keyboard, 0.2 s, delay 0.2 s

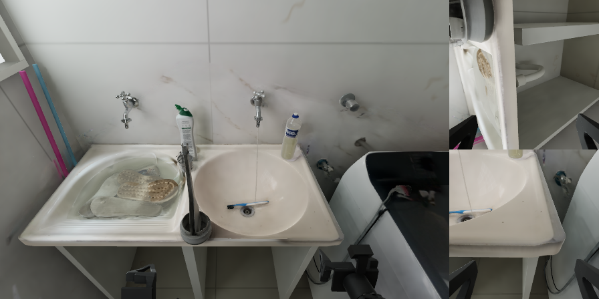R 318 625 285, 2 37 93, 100 -4 -1, 89. L -186 623 205, 0 62 78, -2 78 -62, 89. Base. Head 0 40. Camera 679, 0 65 76, 100 0 0

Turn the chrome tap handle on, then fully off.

R> x1 L> x1 B 9 2 0.0
